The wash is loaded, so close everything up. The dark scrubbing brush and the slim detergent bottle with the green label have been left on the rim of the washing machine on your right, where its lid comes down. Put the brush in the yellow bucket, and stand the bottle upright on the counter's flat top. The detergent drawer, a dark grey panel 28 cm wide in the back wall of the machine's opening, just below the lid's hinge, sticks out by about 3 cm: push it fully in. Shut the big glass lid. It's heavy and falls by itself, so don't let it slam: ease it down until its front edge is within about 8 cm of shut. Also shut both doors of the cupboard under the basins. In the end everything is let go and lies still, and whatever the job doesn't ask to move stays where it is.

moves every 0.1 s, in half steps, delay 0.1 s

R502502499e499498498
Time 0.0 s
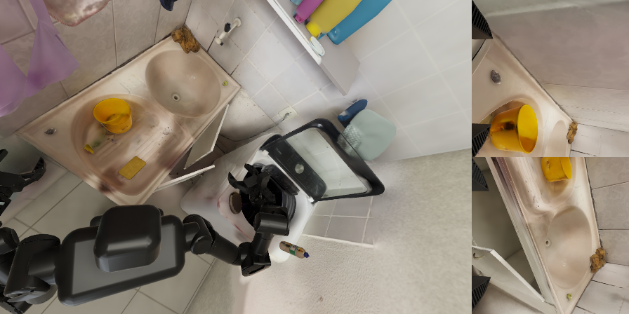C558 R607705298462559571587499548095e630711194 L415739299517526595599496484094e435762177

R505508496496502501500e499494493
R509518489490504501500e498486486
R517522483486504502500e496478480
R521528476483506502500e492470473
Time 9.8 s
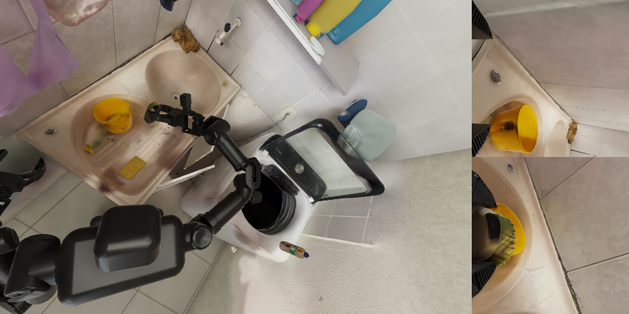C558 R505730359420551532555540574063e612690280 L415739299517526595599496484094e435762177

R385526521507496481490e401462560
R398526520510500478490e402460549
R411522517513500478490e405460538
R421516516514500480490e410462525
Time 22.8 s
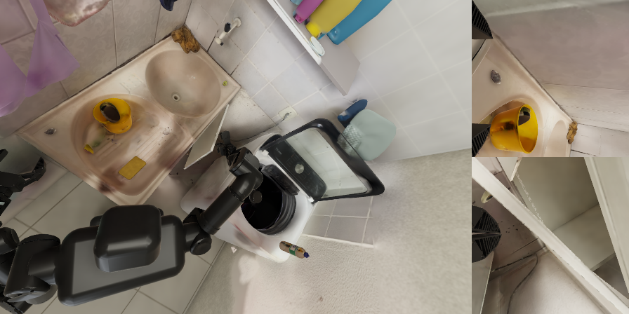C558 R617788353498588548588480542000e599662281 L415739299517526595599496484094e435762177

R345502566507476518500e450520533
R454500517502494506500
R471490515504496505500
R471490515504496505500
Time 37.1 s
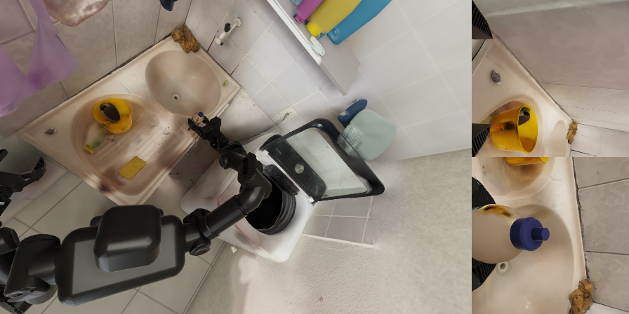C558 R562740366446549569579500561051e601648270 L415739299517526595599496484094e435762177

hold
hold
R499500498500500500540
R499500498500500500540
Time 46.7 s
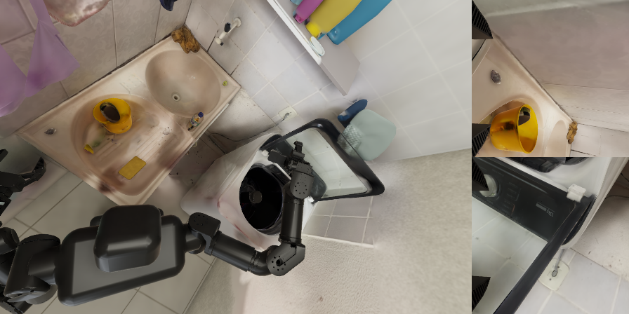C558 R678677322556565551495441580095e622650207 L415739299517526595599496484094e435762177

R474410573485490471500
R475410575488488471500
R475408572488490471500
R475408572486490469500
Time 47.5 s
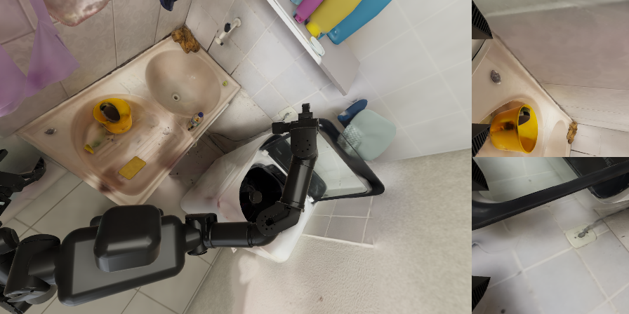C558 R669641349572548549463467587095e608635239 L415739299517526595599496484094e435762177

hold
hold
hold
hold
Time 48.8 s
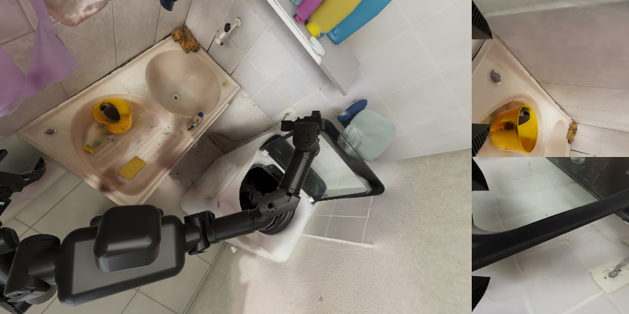C558 R693648343585546525487473595095e615647252 L415739299517526595599496484094e435762177

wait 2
R499498496e499498498
R494492490500500503500e498492491
R487484482500498506500e495484483
R484474469501496507500e495476467
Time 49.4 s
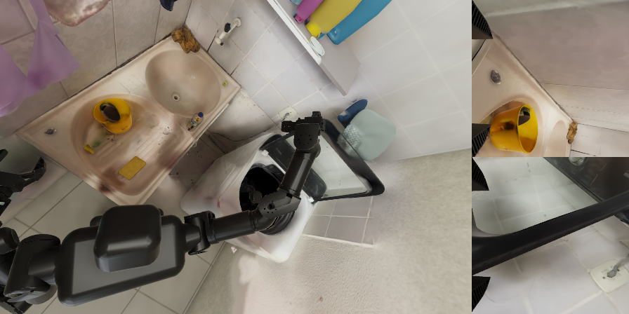C558 R692647342584548525487472595095e614646251 L415739299517526595599496484094e435762177

R483468454502496509500e495470451
R484466439504494510500e494468439
R488466420503496513500e495468425
R493472400505498517500e494470415
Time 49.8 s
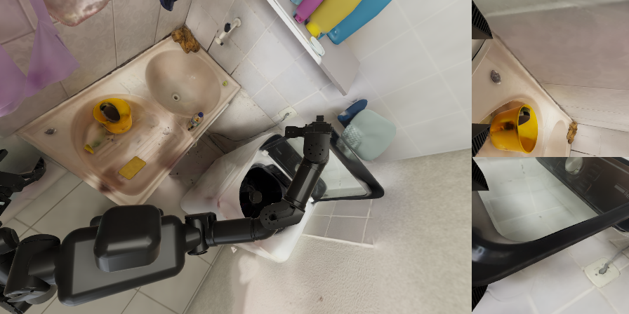C558 R687641333578554531485469594095e613640241 L415739299517526595599496484094e435762177

R497482384507500520500e493476400
R499494368511500525500e495484388
R498510358514500531500e494496381
R499524352517500535500e493510376
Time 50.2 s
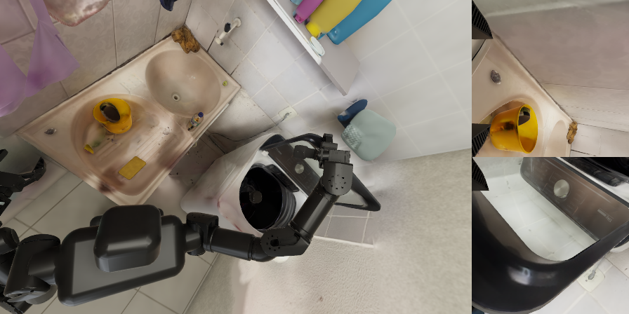C558 R685639309567565536489460591095e612636220 L415739299517526595599496484094e435762177

R496540352521498540500e491524375
R490552355528498544500e490538373
R485562362532498546500e489554374
R478570371536496548500e488566380
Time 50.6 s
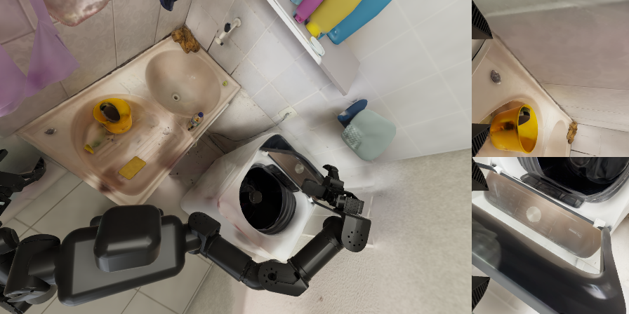C558 R682647280544574550501443582095e610642195 L415739299517526595599496484094e435762177

R475572386541496547500e486578390
R473570402542494545500e484584403
R469564419547494544500e484588418
R471558430544494541500e481588429
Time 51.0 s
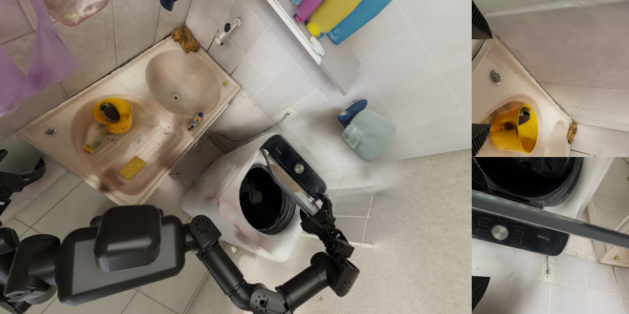C558 R676661258516566573520425563095e607657174 L415739299517526595599496484094e435762177

R471548443543494537500e483584444
R476538457540496531500e483574456
R480528467534496524500e485562468
R484516479526496517500e490546479
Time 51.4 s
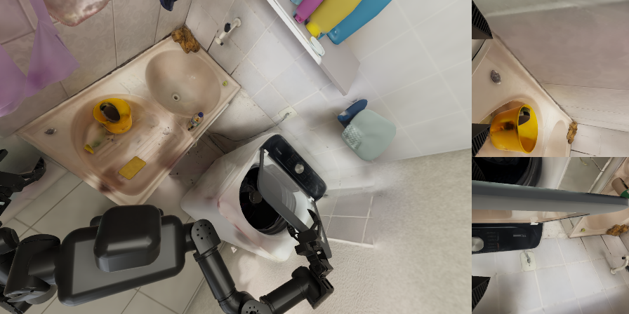C558 R670671247499545589538417542095e604673163 L415739299517526595599496484094e435762177

R491506489518498511500e494526490
R496496495508500506500e496510495
R497490500
R498488501
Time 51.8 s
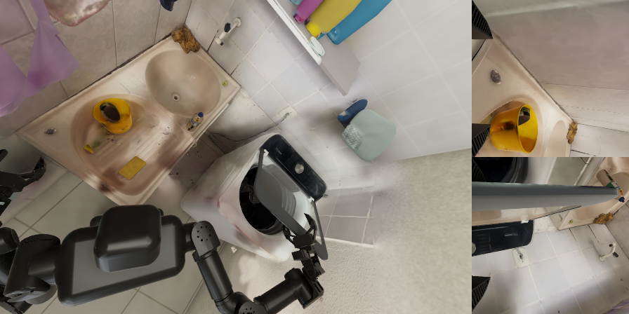C558 R669674245495537593544417535095e603678161 L415739299517526595599496484094e435762177

R498488501
R498488501
R498488501
R498490501
R498492501
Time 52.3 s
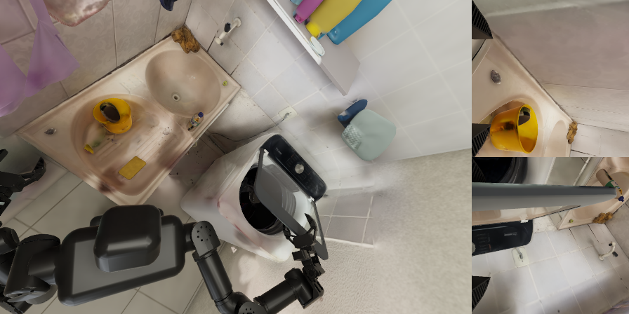C558 R669673245495537593544417535095e603678161 L415739299517526595599496484094e435762177

R498494501
hold
hold
hold
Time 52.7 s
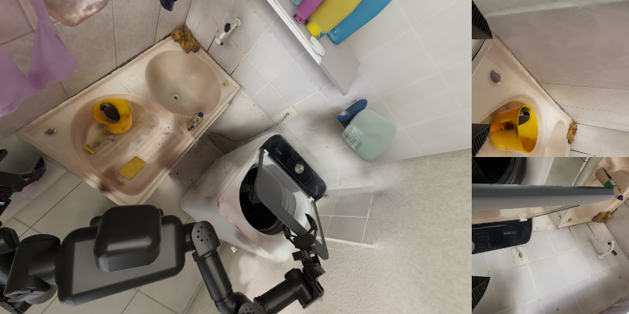C558 R669672245495536593544417534095e602679160 L415739299517526595599496484094e435762177

R500506494500500497500e499508498
R497522479502500493500e494530490
R494550460501500489500e486560481
R492578446501502486500e479586479
R490600443500504484500e472606480
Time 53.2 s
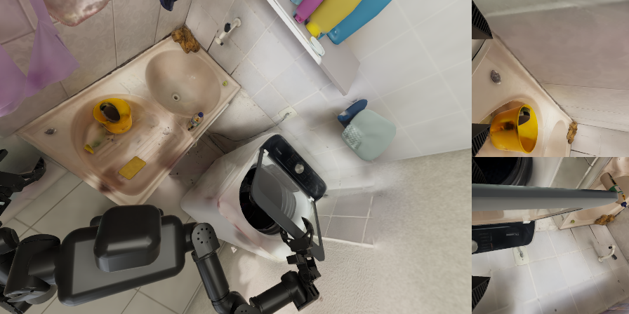C558 R667678240498535594537413533095e601687158 L415739299517526595599496484094e435762177

R488618444500504484500e468622488
R485628455501504486500e466628501
R484632469501506489500e462626512
R481630485498506491500e463616522
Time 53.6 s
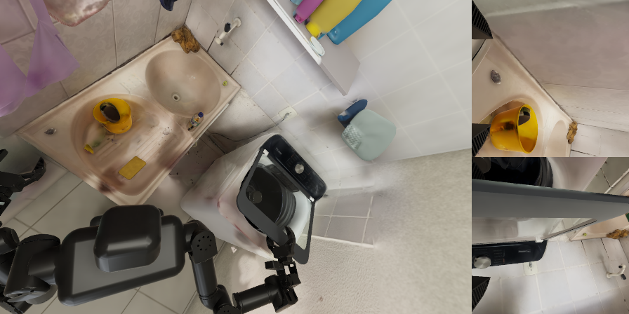C558 R664702229505535593528410533095e594710157 L415739299517526595599496484094e435762177

R480616499498504494500e471600528
R482586507499500496500e478574527
R488552511e490544519
R494524508e497518508
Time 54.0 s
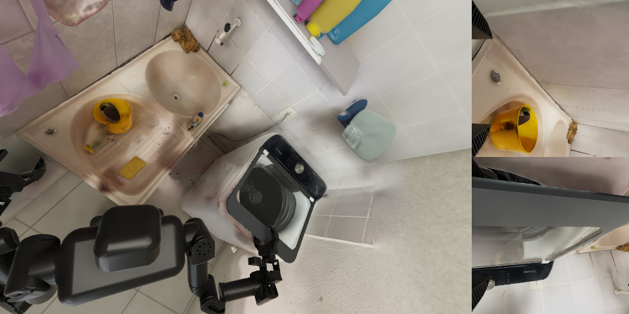C558 R661723228509536593525409533095e588728161 L415739299517526595599496484094e435762177

R497510505
R498508504
R498508504
R498508504
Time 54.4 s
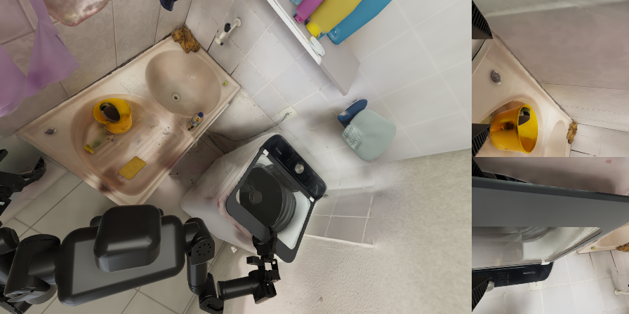C558 R661724228509535593525409532095e588730162 L415739299517526595599496484094e435762177

R498506504
R498502504
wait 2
R491502492497498500500
R481504485493498501500
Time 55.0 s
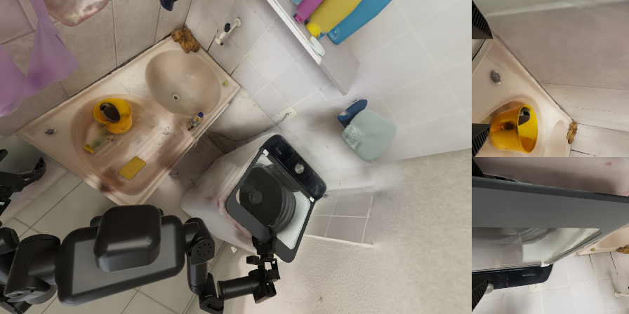C558 R661725228509536593525409533095e588729161 L415739299517526595599496484094e435762177

R479504479490498501500
R480504477490498501500
R479504476491496502500
R479506476490496504500
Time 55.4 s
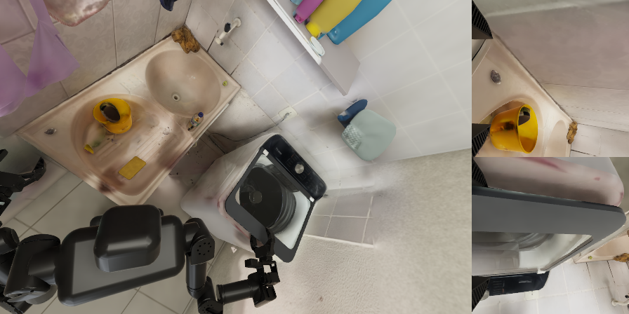C558 R657725225507542591524411539095e585727159 L415739299517526595599496484094e435762177

R483506478490498504500e489488491
R484504479491498502500e489490491
R488500484
R473490463477496504500
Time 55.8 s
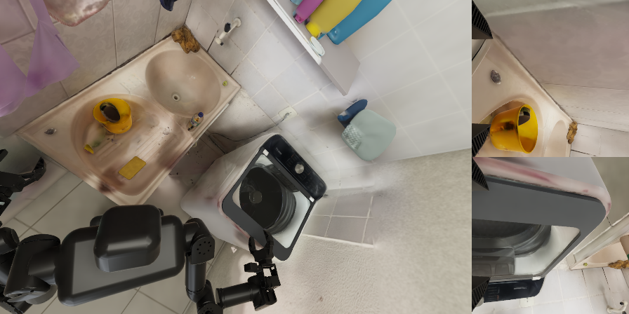C558 R653725221504545589524413543095e584724157 L415739299517526595599496484094e435762177

R457468445464490507500
R475470466480494501500e497468484
R495498486493500501500
R499510493
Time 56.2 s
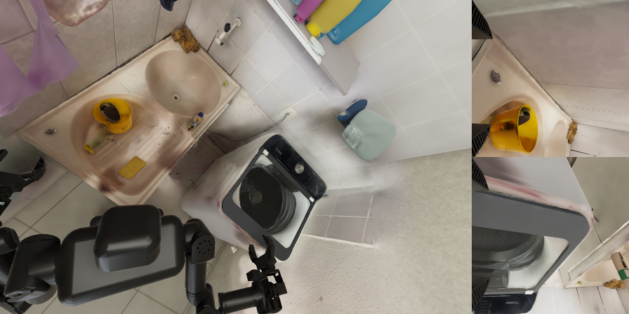C558 R647720215498558582524421556095e583720155 L415739299517526595599496484094e435762177

R500510494
R502510493
R502510493
R502508496
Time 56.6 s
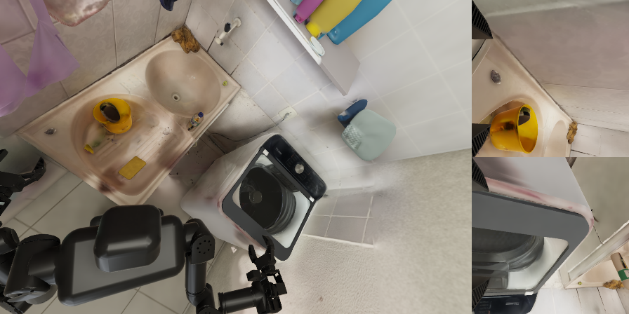C558 R647720214498558582524421556095e583720155 L415739299517526595599496484094e435762177

R500504497
hold
hold
hold
